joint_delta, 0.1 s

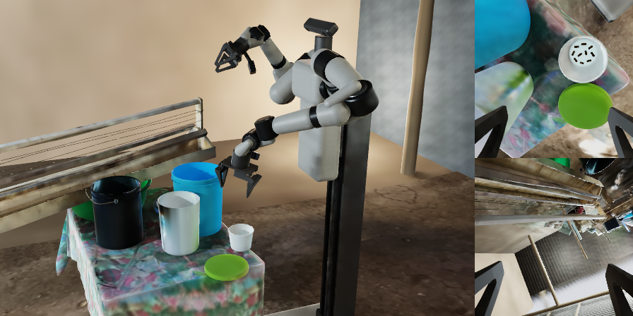R joints 46 68 126 -140 26 -41 -85, 283 -257 521, 80 4 -60, 28 86 43, 89. L joints -45 76 -61 -129 -26 -2 -59, 359 169 211, 11 -18 -98, -70 68 -20, 89. Camera 880 1716 912, -30 -89 -34, -95 32 0

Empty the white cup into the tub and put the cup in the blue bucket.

L469509440506479513513500
